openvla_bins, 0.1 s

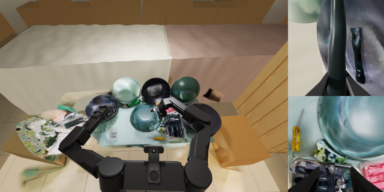R 136 173 1156, -19 66 73, -14 -75 64, 47. L -363 112 1213, -15 -26 95, 3 96 27, 20. Camera 1171, -1 -64 -77

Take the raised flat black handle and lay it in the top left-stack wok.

136 128 130 130 131 125 121 118 124 132 124 127 120 0
